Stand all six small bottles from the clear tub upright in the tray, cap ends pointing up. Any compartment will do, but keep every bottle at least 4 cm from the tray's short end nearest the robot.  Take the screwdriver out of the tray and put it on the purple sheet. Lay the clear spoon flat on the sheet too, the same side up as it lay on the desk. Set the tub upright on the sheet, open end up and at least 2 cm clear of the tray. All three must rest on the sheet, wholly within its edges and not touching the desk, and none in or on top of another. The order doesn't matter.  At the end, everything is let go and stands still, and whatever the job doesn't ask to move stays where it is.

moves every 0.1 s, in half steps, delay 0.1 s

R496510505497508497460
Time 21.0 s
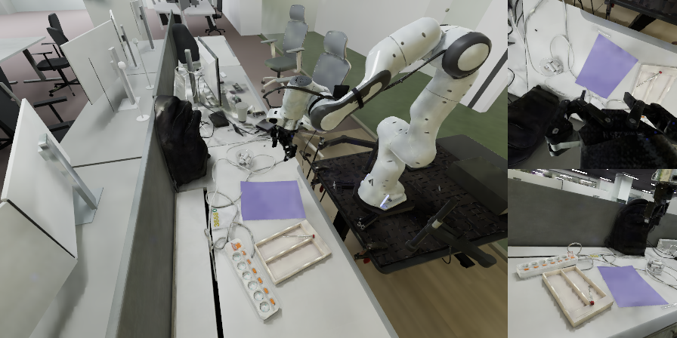C543 R529657443488599511550516415089e647547435

R494520511492516494460
R489536520488530490460
R482546529483540486467
R485552537483548486476
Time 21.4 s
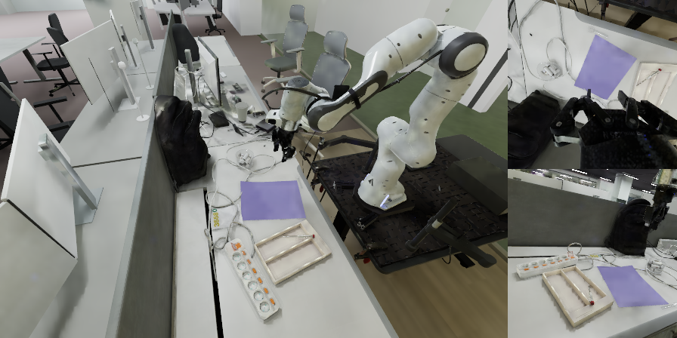C543 R529660444491599508544511411062e644547435

R493554541486552486486
R506556541489554488500
R514554540489554488500
R521552540489554491500
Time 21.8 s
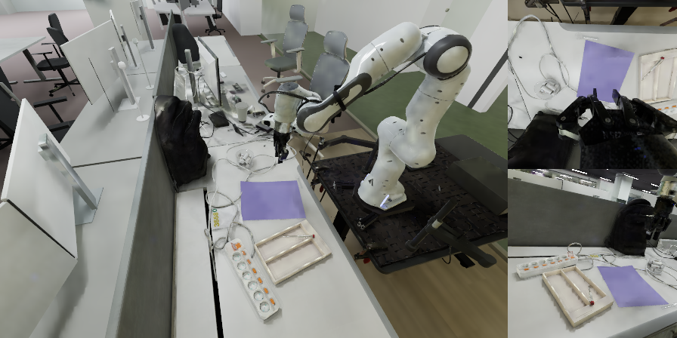C543 R530669449499600503520503402043e636548435

R523550542491556492500
R527552543492556494500
R531554541494556495500
R533556539494556498500
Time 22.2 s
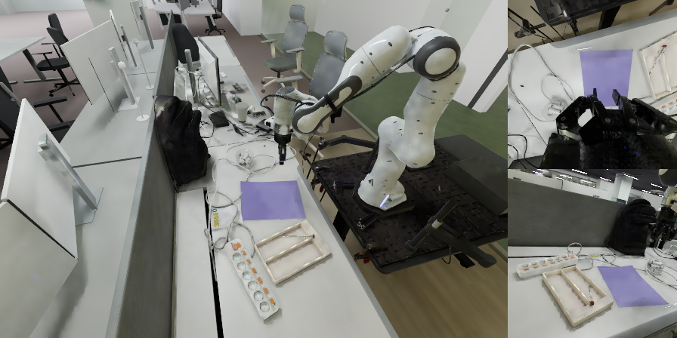C543 R535677455505600498493499400043e631548435

R534556540494556498500
R534556540494556498500
R536556542494556498500
R536558542495556496500
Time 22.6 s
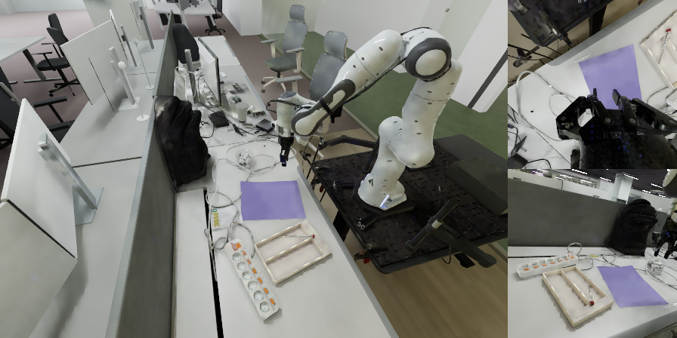C543 R541685461507600494466497406043e628549436

R537558543495556496500
R537558543495556496500
R539558544497556497500
R539558544497556497500
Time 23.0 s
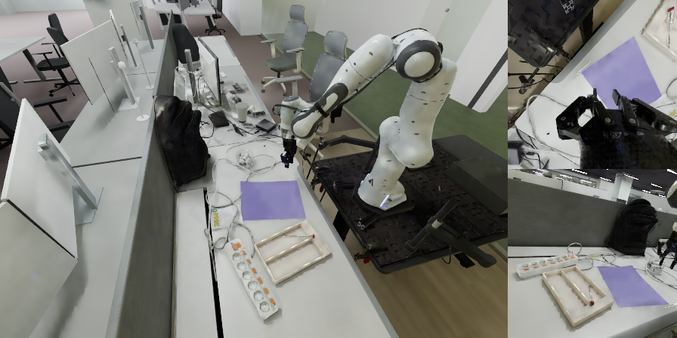C543 R547694467508599489442496419043e624551437

R540556543498558496500
R539556544498558496500
R539556544498556496500
R540558545498556496500
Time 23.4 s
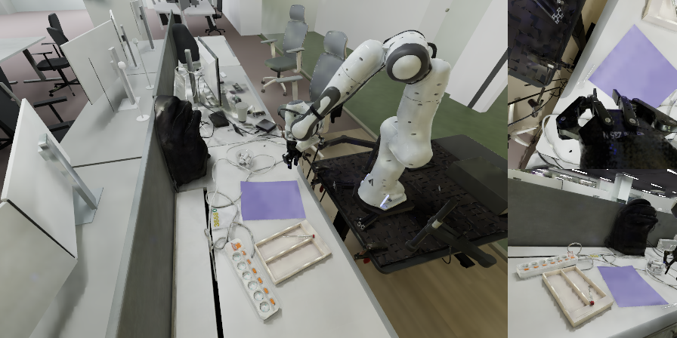C543 R553702472507599485422497438043e619553439

R540558545497556495500
R541558548497556495500
R538556546498552496500
R527544537500540497500
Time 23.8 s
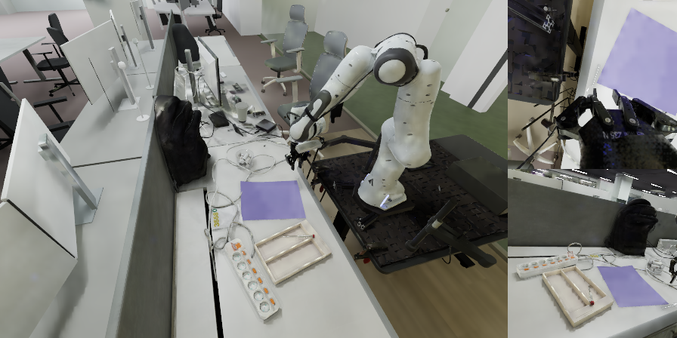C543 R560710478506598481408498462043e613555441

R517540529500532497500
R510534523501526498500
R504532521501522498500
R501530518500520500500
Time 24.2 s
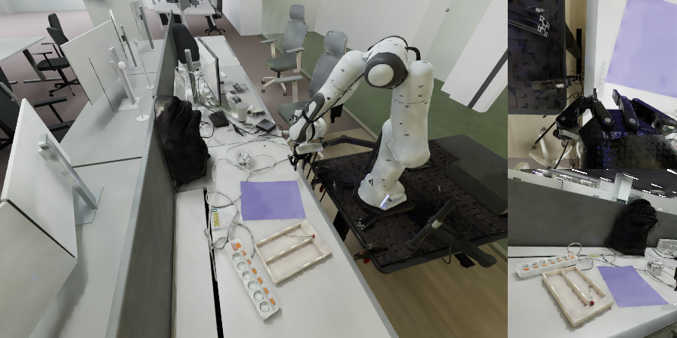C543 R565716482505598480403500476043e608558443

R499526517500516500500
R497524516502514501500
R493522515502510501500
R491522511502508501500
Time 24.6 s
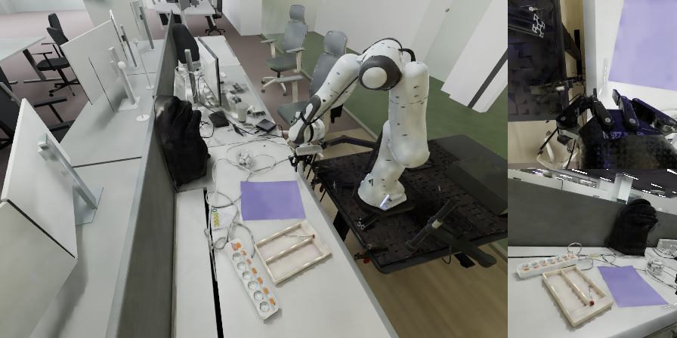C543 R566719483505598479401501483043e605560444

R490522510
R490518510
R491512511
R491508511
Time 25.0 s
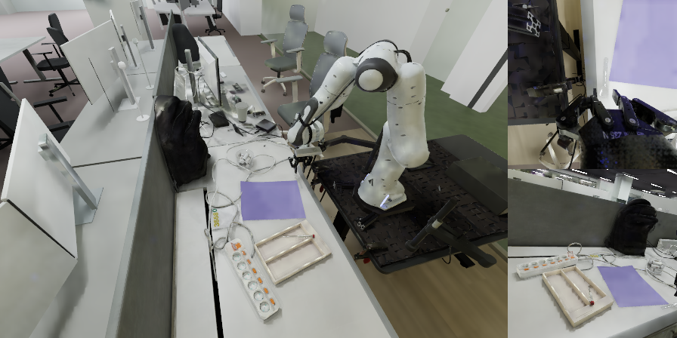C543 R566722483505598479401502485043e603562445

R491504511
R491504508
R491502508
R494502508
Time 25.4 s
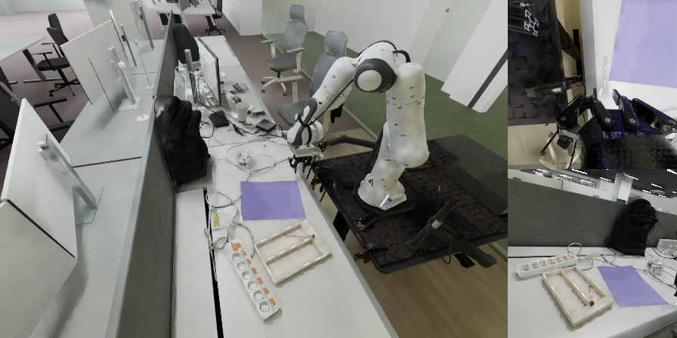C543 R566722484505598479401502486043e602562445

R496502505
hold
hold
hold
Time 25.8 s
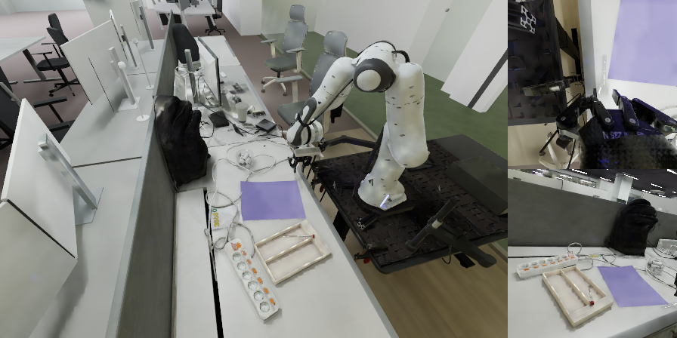C543 R565723484504598479401501486043e602563446

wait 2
R500506500500498500500
R498512499
R498512499
R498516499500498500500
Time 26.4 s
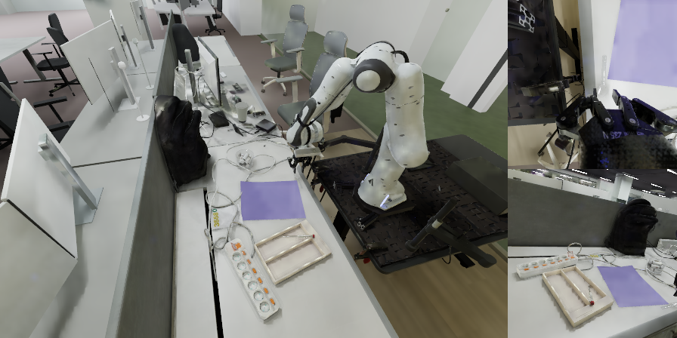C543 R565723484503598479401500485043e601563446

R498518499
R497514500500496500500
R499516502
R499518502
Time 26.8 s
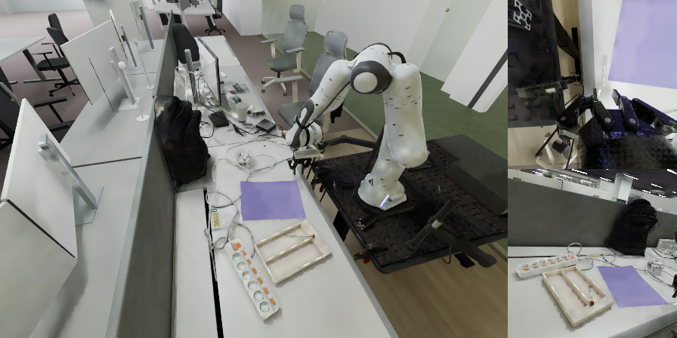C543 R565726484504598479401500484043e600564446

R499514502
R499516502
R499518502
R499514502
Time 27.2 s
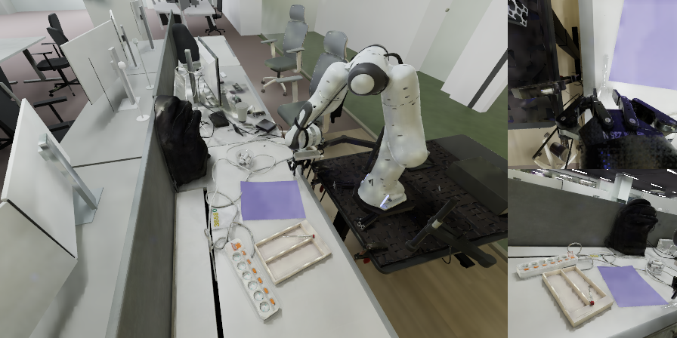C543 R565727484504598479401500483043e598566447

R500514503
R500512503
R499510502
R499510502
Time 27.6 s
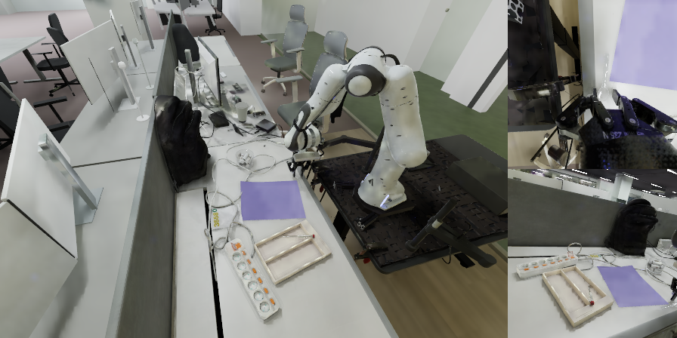C543 R565730484504598479401501483043e596567448

R499508502
R499508502
R499508502
R499508502
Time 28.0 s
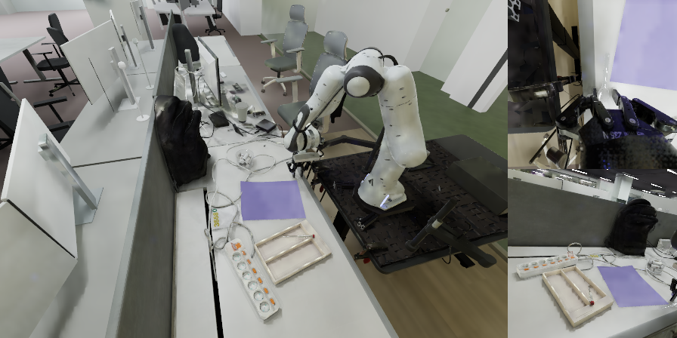C543 R565731483504598479401501483043e596568448

R499506502
R500506503
R500506503
R500508503
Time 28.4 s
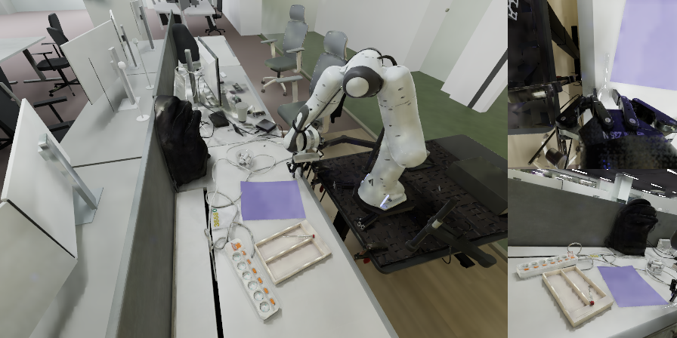C543 R564732483504598479401500483043e595569448

R500500500
hold
hold
hold
R500500500500500500460
